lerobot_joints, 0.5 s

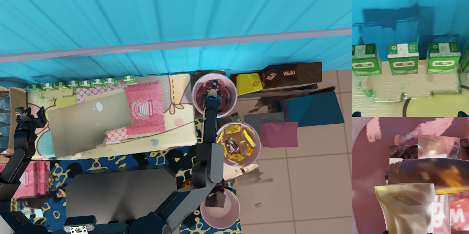R joints -43 42 35 -46 -55 -6 59, 545 -518 54, 33 -9 -94, -28 -96 0, 21. L joints 33 -50 -43 102 54 35 -40, 534 324 201, 82 0 -57, -1 -100 -1, 59. Camera 342 -328 1377, 9 0 -100, -8 -100 -1
{"right_j1.pos": -43.1, "right_j2.pos": 42.4, "right_j3.pos": 35.3, "right_j4.pos": -45.6, "right_j5.pos": -55.3, "right_j6.pos": -6.2, "right_j7.pos": 59.2, "right_grip.pos": 21, "left_j1.pos": 33.2, "left_j2.pos": -50.0, "left_j3.pos": -43.1, "left_j4.pos": 101.6, "left_j5.pos": 54.4, "left_j6.pos": 35.2, "left_j7.pos": -40.1, "left_grip.pos": 59}

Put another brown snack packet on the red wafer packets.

{"right_j1.pos": -45.1, "right_j2.pos": 38.5, "right_j3.pos": 36.8, "right_j4.pos": -35.9, "right_j5.pos": -54.1, "right_j6.pos": -1.9, "right_j7.pos": 54.4, "right_grip.pos": 20, "left_j1.pos": 33.2, "left_j2.pos": -50.0, "left_j3.pos": -43.1, "left_j4.pos": 101.6, "left_j5.pos": 54.4, "left_j6.pos": 35.2, "left_j7.pos": -40.1, "left_grip.pos": 60}
